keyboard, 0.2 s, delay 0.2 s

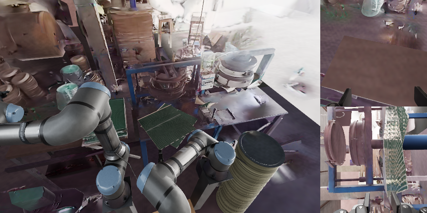R 1 956 536, -6 -1 100, 0 100 1, 34. L -812 635 581, -27 82 51, 88 0 47, 88. Camera 1013, 0 69 72, 100 0 0

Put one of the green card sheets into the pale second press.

R> a1 f16 w16 x1
